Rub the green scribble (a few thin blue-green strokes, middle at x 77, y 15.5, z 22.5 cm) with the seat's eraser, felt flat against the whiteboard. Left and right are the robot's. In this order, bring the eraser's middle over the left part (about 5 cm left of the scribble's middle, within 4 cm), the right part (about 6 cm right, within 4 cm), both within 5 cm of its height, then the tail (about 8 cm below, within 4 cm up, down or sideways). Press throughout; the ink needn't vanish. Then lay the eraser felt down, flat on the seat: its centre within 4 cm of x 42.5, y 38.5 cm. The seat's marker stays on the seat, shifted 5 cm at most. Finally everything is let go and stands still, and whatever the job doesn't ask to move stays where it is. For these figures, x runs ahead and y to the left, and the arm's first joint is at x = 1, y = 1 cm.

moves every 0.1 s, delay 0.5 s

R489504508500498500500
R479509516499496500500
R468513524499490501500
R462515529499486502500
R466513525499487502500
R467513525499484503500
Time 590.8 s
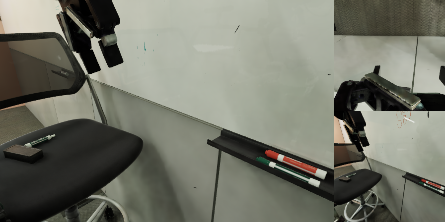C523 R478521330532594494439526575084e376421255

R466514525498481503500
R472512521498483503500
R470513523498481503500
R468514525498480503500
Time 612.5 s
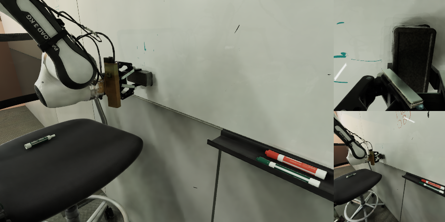C523 R476546451571499570501600500050e397452341

R502499500
hold
hold
hold
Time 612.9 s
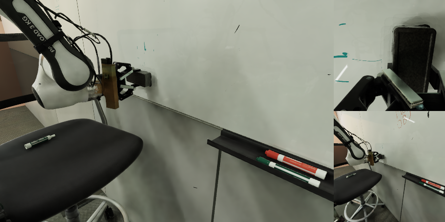C523 R475547450572499569501600501050e396452341

hold
R486502493
R474503486498499502490
R462504479494499506490
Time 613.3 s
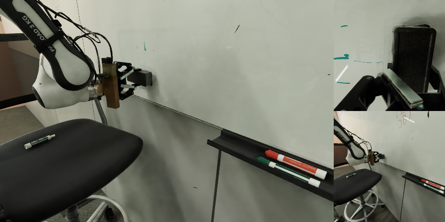C523 R476546450572498569502600501050e396452341

R456502475490499510490
R462498476489499511490
R462497475486499513490
R461498474484499514490
R467499478486499512490
R464500478486498513490
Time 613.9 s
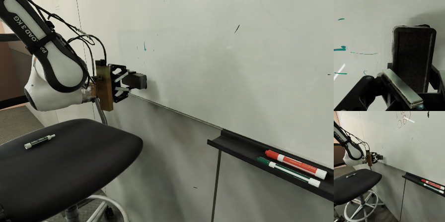C523 R469549447571502570500600498050e394450340

R461503477484498514490
R466503480486498512490
R463503480486498512490
R461505480485498513490
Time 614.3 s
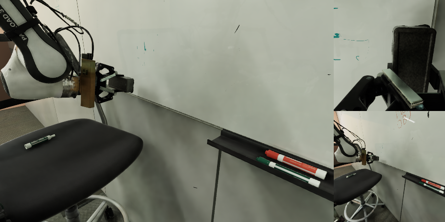C523 R458551442569519569488598485050e392442333

R466504482487498511490
R464504483487497512490
R462506481486497513490
R467505484487498512490
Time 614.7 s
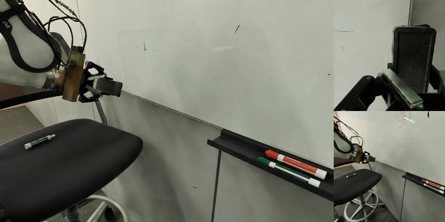C523 R447554436564539566475592469050e394435326

R465506484487497512490
R462509483486497513490
R468507485488497511490
R467509485487497512490e510494492
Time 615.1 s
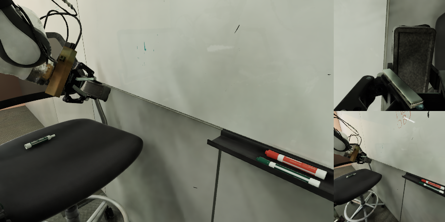C523 R436558431558556559464583457050e394432322

R464512484486496513490
R470509486488497512490
R470511486487496512490
R468514485486496513490
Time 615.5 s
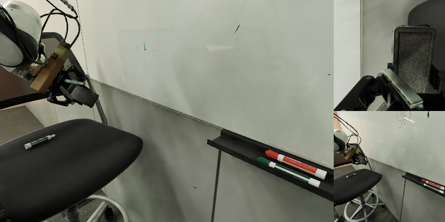C523 R427561427550569552456572447050e395431321

R473511488488497512490
R472515488488496513490
R470520488487496514490
R475518491489497512490
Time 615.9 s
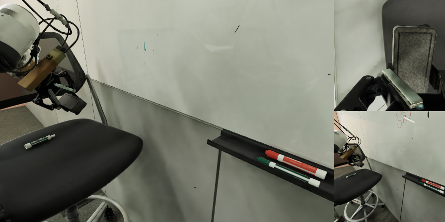C523 R416567422540582541449557436050e396431321

R475524492488497513490
R475529492486497513490
R480525495488497511490
R480529498488497512490
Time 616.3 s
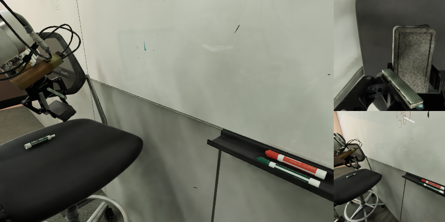C523 R408572418530590530444543429050e398431321

R480533501487497513490
R483529504489498511490
R485534507491498509490
R486537509494499507490
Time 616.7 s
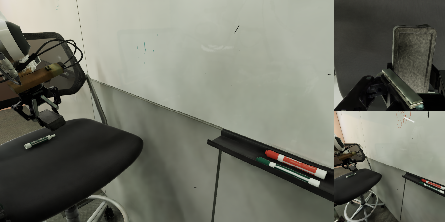C523 R399581412516597516441522423050e402434324

R487537509496499506490
R488534509497499505490
R491529511499500504490
R494523513500500503490
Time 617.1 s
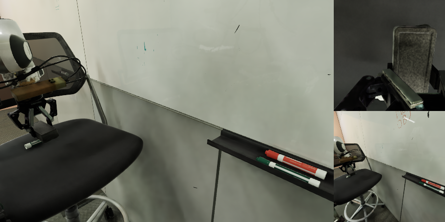C523 R394590409506600504441507420050e406439330

R495518514
R496514515502500502490
R497511515503499502490
R498510514503499501490
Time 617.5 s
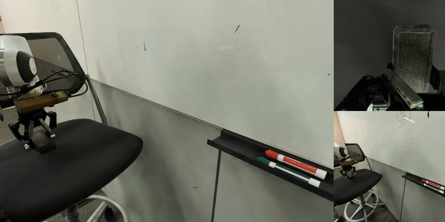C523 R391600407502600499441500419050e408446336

R499510514503499501490
R500510514503499500490
R501509514503499500490
R501506514503499500490
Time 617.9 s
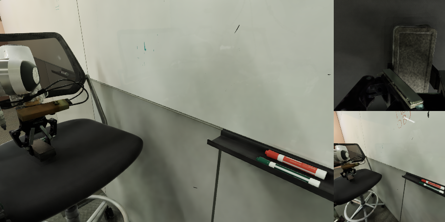C523 R390605407501600497441498419050e409450339

R501503514503499500490
R501503514503499500490
R502503513503499500490
R502503513503499500490
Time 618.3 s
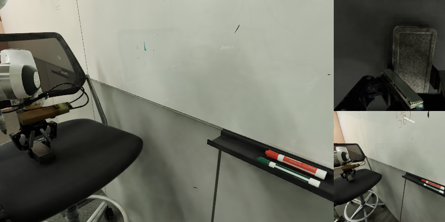C523 R389608407500600497441497419050e409452340

R502503511
R502503507
R501502504
R501502501
hold
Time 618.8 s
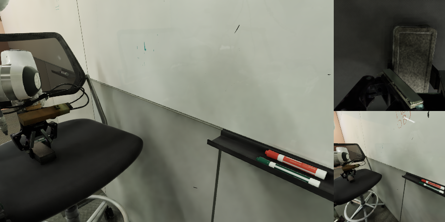C523 R389608408499600498441498419050e409452341

hold
hold
R500501499500501500518
R500501499500501500518
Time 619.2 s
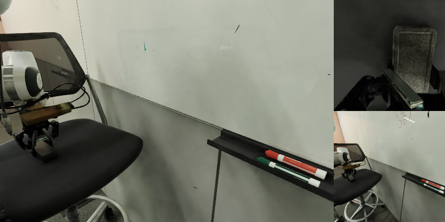C523 R389609410500600500442500419050e409453342

R500501499500501500518
R500500500500501500511
R499496501
R498493501
R498493501
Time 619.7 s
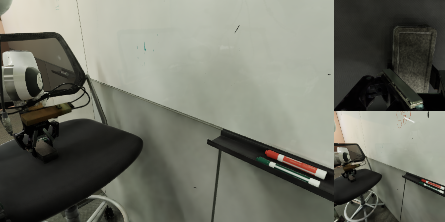C523 R389609410500600500442500419056e409454342

R498494499
R498494498
R499495497
R500495497
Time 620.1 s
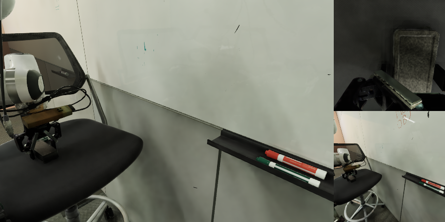C523 R390611410499600500441500419067e409455342

R500496496
R501487495
R501477495
R501457495499500499517
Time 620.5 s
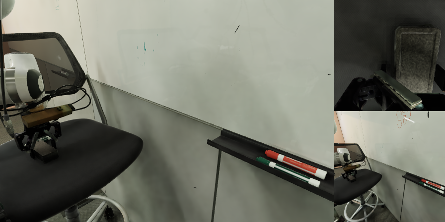C523 R389610411499600500441500419067e409455342

R502441496499500500517
R503433495499500500514
R504432493499501501505
R503453491
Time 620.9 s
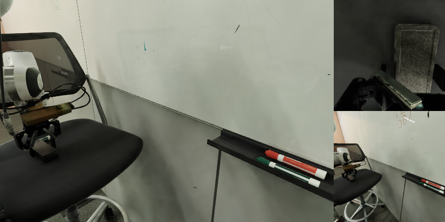C523 R389608411500600501442500419067e409452340

R502474490
R501492491498498502500
R500502493498498503500
R500504496498498503500
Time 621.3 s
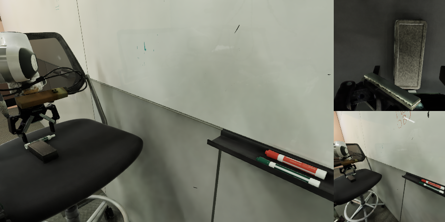C523 R389591413501600501441502420084e409444334

R500502499499498502500
hold
R498501502
R498501502
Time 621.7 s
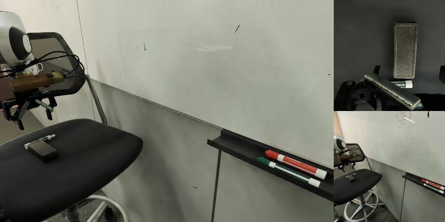C523 R389583411502600501440502420084e409437328

R498501502
R499501502
R500501502
R500501502
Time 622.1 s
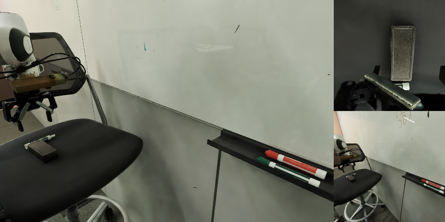C523 R390584410500600500442500419084e410437328

R500501502
R500501502
R500501502
R500501502
R500501502
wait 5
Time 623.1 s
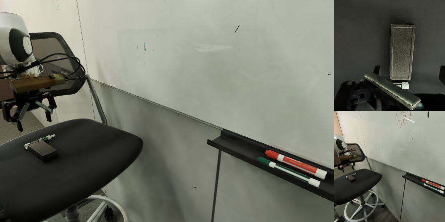C523 R389584410500600500442500419084e410438328

hold
hold
hold
hold
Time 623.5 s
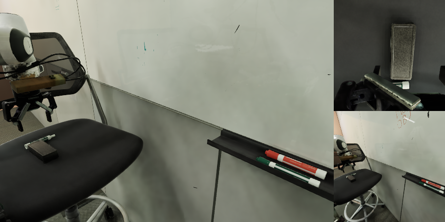C523 R389584410500600500442500419084e410438328

done
